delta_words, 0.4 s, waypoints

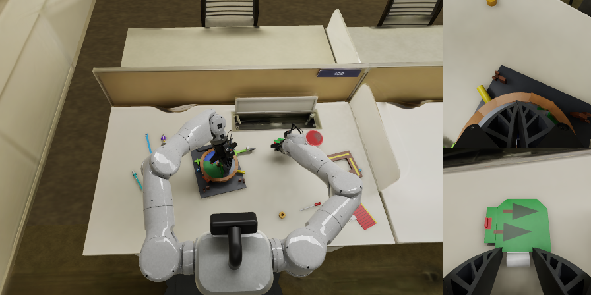R 334 1259 688, 0 90 44, 100 3 -7, 34. L 46 1146 531, 29 87 -39, -77 -3 -64, 4. Camera 1272, 1 87 48, 100 -1 0

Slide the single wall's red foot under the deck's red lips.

R right 1 tipaway 0 close 34 L right 2 away 3 ccw 3 close 4
